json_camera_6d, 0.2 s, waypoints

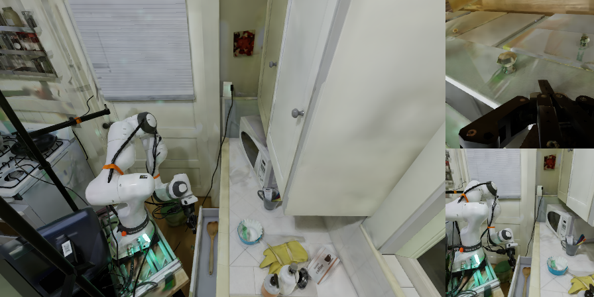R -162 483 1238, 27 96 -7, 19 2 98, 0. Camera 1025, 0 -77 -63
{"arm": {"position": [-0.162, 0.483, 1.238], "rotation": [-0.945, 0.277, 0.173, 0.185, 0.019, 0.983], "gripper": 0.000}}

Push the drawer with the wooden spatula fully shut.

{"arm": {"position": [-0.101, 0.482, 1.238], "rotation": [-0.926, 0.366, 0.094, 0.125, 0.063, 0.990], "gripper": 0.000}}
